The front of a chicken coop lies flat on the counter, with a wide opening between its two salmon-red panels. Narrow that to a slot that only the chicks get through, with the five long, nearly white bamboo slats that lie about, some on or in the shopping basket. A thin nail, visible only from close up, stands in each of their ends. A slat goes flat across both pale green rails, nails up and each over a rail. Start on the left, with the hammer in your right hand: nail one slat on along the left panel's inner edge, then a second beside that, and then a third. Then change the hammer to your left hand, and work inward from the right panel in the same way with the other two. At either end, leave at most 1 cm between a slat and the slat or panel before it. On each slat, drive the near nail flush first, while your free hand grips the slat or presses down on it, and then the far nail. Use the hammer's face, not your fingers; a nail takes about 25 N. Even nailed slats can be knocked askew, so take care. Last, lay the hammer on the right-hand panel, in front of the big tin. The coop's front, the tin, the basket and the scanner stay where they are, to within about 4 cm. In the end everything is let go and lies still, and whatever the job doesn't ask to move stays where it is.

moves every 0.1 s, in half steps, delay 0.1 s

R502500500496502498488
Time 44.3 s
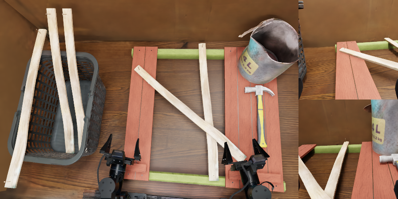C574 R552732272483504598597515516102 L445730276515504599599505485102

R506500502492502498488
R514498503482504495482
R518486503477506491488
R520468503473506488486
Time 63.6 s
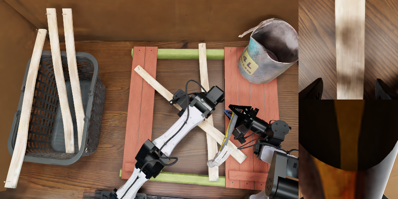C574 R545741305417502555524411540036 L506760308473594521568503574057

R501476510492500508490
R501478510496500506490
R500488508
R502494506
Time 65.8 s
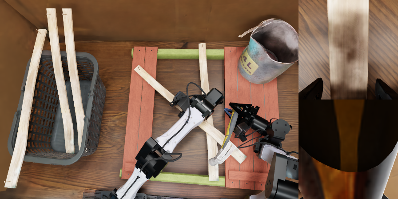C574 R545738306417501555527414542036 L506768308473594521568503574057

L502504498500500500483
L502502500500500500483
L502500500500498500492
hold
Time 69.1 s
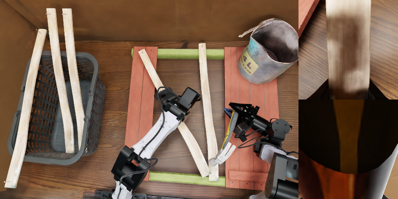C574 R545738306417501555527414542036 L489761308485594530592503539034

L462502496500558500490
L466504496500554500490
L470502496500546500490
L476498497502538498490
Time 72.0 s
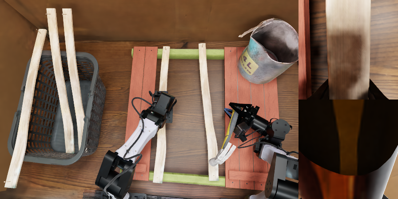C574 R545738306417501555527414542036 L480769308501594534600500494034

L498516496
L498516498496498502514
L498514498496498502510
L498514498496498502508
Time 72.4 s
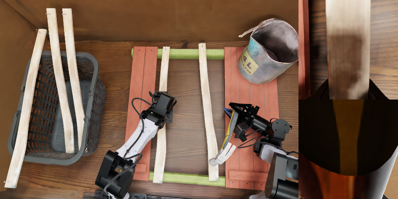C574 R545738306417501555527414542036 L479769308501594534600500494045

L498514498
L498514498
L498514498
L498514498
L498496498
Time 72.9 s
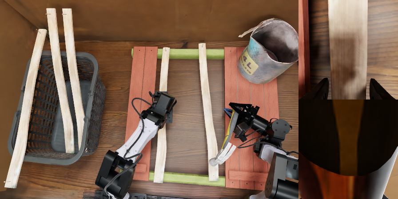C574 R545738306417501555527414542036 L479770308501594533600501494044

L498476500
L500456504500498506500
L505444510505498510500
L509450512509498519500
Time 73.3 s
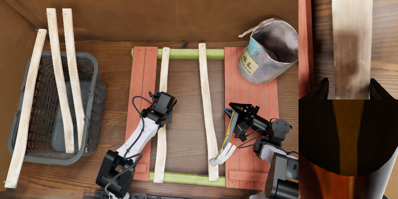C574 R545738306417501555527414542036 L478767306498596529600504495044

L511460511510500529500
L515470511510500535500
L513480509508500540500
L508484508510498541517
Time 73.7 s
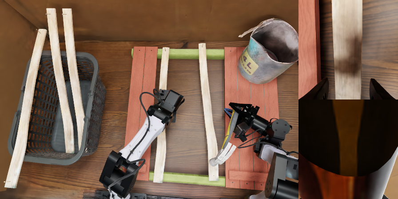C574 R545738306417501555527414542036 L480763307483594530598520494044

L511484509512498541517
L505494512512498529526
L497504512511498517518
L483514509507498510508
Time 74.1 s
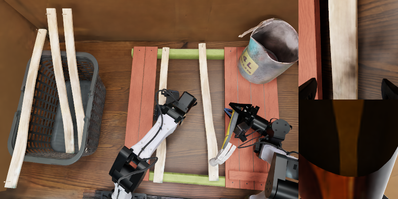C574 R545738306417501555527414542036 L482763307469589533594535494078

L474524506504498506500
L458526498500500506500
L442518495498500508500
L438502500498502506500
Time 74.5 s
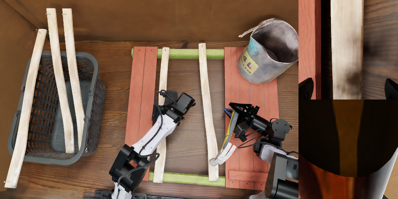C574 R545738306417501555527414542036 L477768308468589533593536497078

L446486501
L448478503504504502500
L450478501504504502500
L458478500502506502500
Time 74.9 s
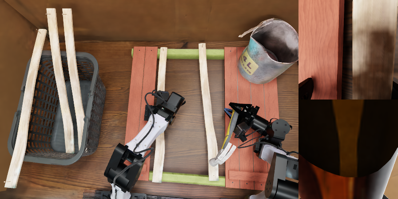C574 R545738306417501555527414542036 L469769309467588533593536497078

L466480500502506502500
L480482499502504502500
L482480499
L482480499504502504500
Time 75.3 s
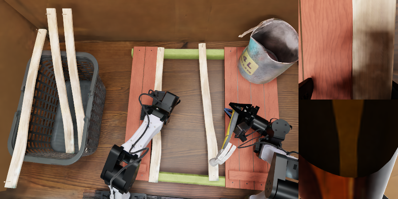C574 R545738306417501555527414542036 L468769309468589533594535495078

L482480499504502504500
L492480496504502504500
L500480496504500504500
L506480498504500506500
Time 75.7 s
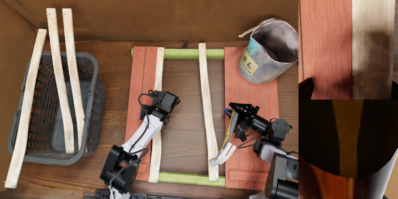C574 R545738306417501555527414542036 L468769309469589533594535495078

L512480499504500504500
L516480501506500504500
L518480505506500504500
L524480507506500504500
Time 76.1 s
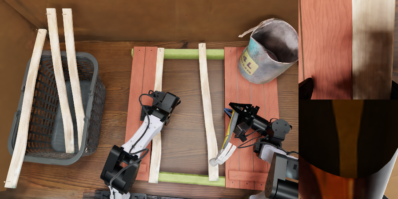C574 R545738306417501555527414542036 L468768308467589533593536495078

L526484506506500502500
L524490507
L518494505
L514496505
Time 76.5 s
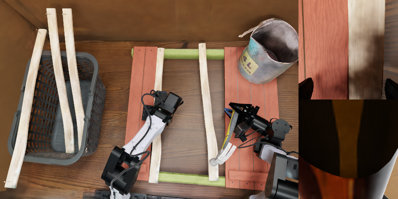C574 R545738306417501555527414542036 L469767308467588534593536496078

L514498503
L514498501
L512498501
L510500503
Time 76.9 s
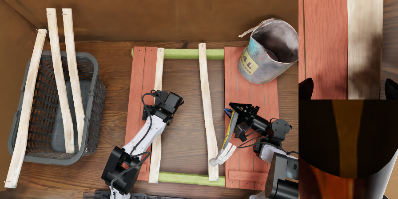C574 R545738306417501555527414542036 L470766308467588535593537496078

L506502502
hold
hold
hold
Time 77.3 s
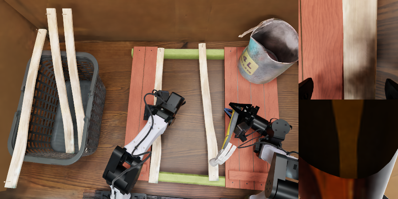C574 R545738306417501555527414542036 L471766309467588535593537496078

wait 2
L502492500
L504484500
L508470506498500496484
L511460513498500492484
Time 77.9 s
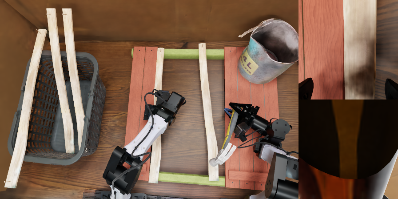C574 R545738306417501555527414542036 L471764308466588534592538495070

L514466531493498482472
L513478545484498475479
L509496558476498465471
L506508566472500460480
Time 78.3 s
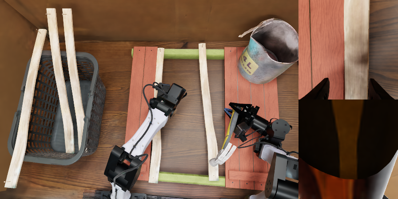C574 R545738306417501555527414542036 L473758316472592529595530496032

R492500498 L512514563471504458481
R482502497 L518516561471506456490
R459502490504498498490 L521520547476506461495
R441506485504496496490 L520524539482506465500
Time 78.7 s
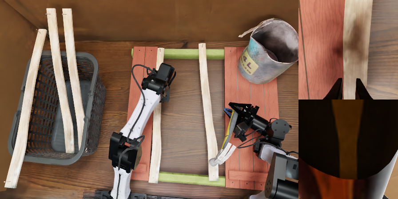C574 R543738306416500555527413541036 L473760327488598515599512496013

R429510478506496496490 L517522519488506475500
R424508476508496494490 L512518507493506480500
R422504477510498493490 L508510500495506486500
R424502476512498493490 L504506498495504490500
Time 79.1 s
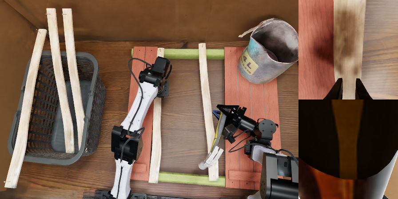C574 R530740304414501550523412542036 L475763329496599511600505494013

R427500478514500493490 L500506500496504492500
R427498478514500491490 L498506500498504494500
R427500478512500491490 L498506500498502494500
R429498478514500493490 L498504500498502494500
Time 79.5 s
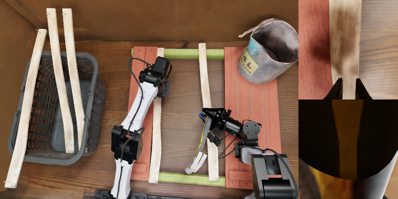C574 R516741301412502547519410539036 L475763329497599510600504494013

R431496478514500493490 L498504500498502494500
R431498478514500493490 L498504500
R431500478512500493490 L500504498
R429502480512500493490 L502504498
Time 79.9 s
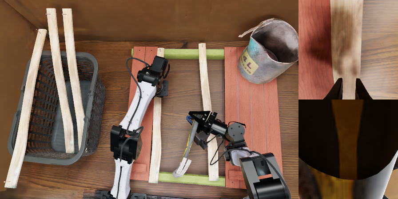C574 R504741298410502544515407535036 L475763329499600510600502493013

R429504482512500493490 L502504498
R429504486512500493490 L500504496
R431504492512500493490 L500504498
R440496498514500495490
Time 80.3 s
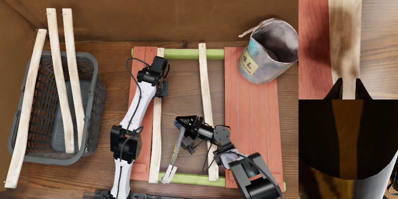C574 R491744293409504541510406533036 L475764329499600509600501493013

R450490501514500497490
R458490500514500497490
R462488498514500497490
R468488498514498497490
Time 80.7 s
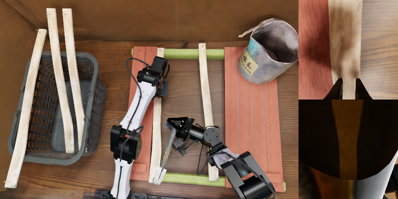C574 R484745293409505542508405530036 L475764329499600509600501493013

R472486500512498499490
R474486500512498499490
R476484499510498499490
R476484497518498497490
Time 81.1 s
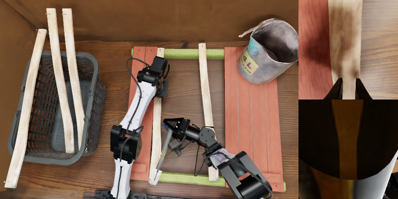C574 R481746292409506541506404527036 L475764329499600509600501493013

R476482497526496494490
R478482497526496494490
R484482499526496494490
R488482501524498495490
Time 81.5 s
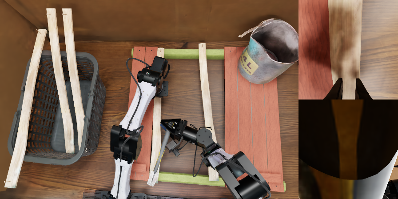C574 R479745292409506541502402519036 L475764329499600509600501493013

R490482501520498497490
R488482499516498499490
R488480499510496501490
R488480499508496504490
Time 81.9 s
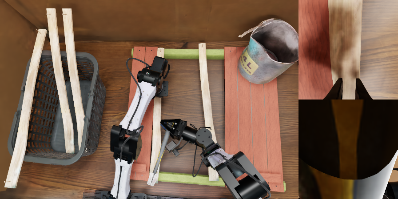C574 R479746293409507542499401514036 L475764329499600509600501493013

R490480499508496504490
R490480499508496504490
R490482497506496504490
R494486496504496502490
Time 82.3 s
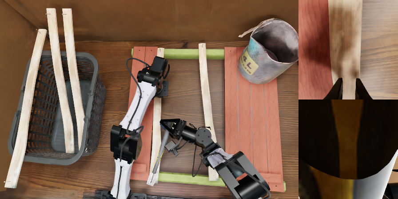C574 R479745293409506542500401513036 L475764329499600509600501493013

R496490496
R498492496
R500494498
R500494498
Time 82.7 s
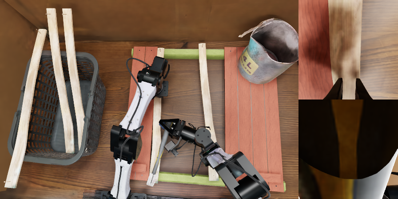C574 R478744292409505541500401512036 L475764329499600509600501493013

R500494500
R500494500
R500494500
R500494500 L500508500
R500494500 L500514500
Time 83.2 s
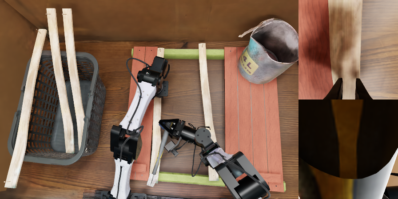C574 R478744292409505540500401512036 L475764330500600510600501493013

R500494500 L498520496
R500494500 L498522492
R500494500 L498518494
R500496500 L496516494
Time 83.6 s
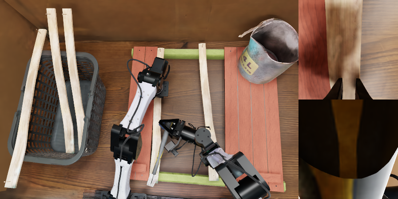C574 R478744292409505540500401512036 L475766330500599510600501493013

L492520494
L492524492
L492524492
L492524492
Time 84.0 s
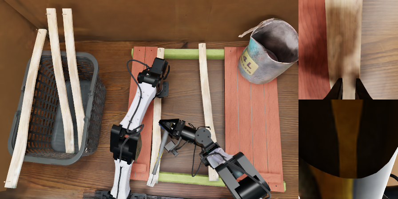C574 R478744292409505540500401512036 L475766330500599511600501493013

L492522492
L492522492494500502500
L492522492494500502500
L492522494
L492522494
L492522494
R502500504490502505490 L492522494
R502500506478502507490 L492522494
R502500506445502521490 L492522492
R502498506418504533490 L492522494
